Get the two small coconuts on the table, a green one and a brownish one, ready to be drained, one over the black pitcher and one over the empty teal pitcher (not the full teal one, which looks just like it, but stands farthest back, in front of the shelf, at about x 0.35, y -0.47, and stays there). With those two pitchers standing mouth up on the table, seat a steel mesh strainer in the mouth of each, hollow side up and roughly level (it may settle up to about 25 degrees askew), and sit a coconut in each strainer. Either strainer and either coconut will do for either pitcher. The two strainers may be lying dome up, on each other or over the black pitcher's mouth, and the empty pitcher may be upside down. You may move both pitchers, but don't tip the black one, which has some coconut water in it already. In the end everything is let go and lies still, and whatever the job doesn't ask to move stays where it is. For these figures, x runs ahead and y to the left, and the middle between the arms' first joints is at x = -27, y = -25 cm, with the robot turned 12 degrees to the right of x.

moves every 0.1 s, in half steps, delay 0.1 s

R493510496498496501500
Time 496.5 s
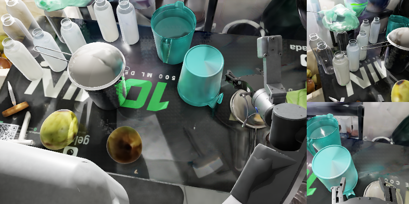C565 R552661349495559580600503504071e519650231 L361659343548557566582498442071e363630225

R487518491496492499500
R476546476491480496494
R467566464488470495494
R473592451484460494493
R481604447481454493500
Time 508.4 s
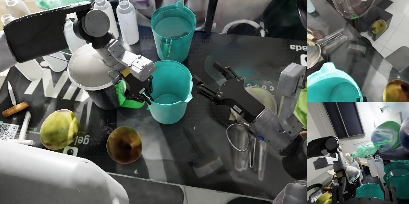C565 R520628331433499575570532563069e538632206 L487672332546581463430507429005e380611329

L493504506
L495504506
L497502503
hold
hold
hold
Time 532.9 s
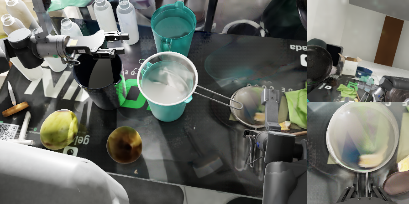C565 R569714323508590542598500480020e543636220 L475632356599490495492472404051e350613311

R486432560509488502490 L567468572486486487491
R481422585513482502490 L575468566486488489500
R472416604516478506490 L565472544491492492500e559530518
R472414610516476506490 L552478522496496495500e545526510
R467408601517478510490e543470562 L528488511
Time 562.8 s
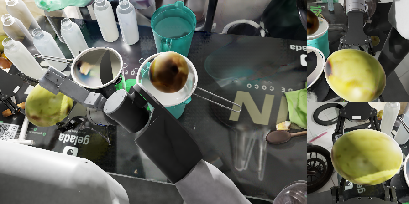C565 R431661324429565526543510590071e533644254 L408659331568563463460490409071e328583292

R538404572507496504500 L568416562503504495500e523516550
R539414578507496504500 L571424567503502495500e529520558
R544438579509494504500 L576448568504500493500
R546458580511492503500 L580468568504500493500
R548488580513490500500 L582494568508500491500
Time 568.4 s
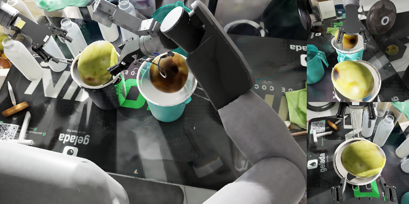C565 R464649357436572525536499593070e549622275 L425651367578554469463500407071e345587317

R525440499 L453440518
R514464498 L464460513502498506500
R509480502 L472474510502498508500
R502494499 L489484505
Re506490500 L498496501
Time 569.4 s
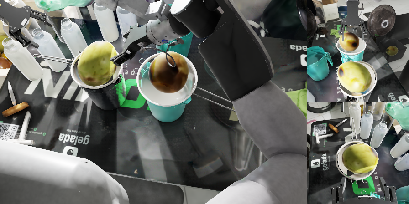C565 R469638356436572526536498593070e553616276 L417640370578555471465501406071e347569319

Le492510494
Le492510494
Le492510494
Le492510494
Le492510494
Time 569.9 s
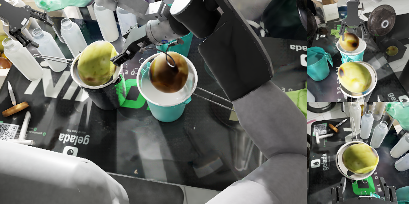C565 R468638356436572526536498593070e553616276 L417640371578555471465501406071e347569319

Le492510494
Le492510494
Le492512494
Le492512494
Le492512494
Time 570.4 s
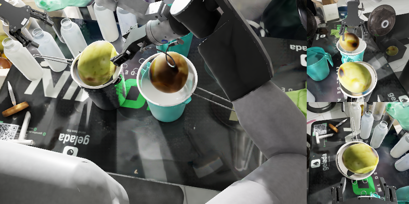C565 R468638356436572526536498593070e553616276 L417640371578555471465501406071e347569319

Le492512494
Le492512494
Le492512494
Le492512494
done
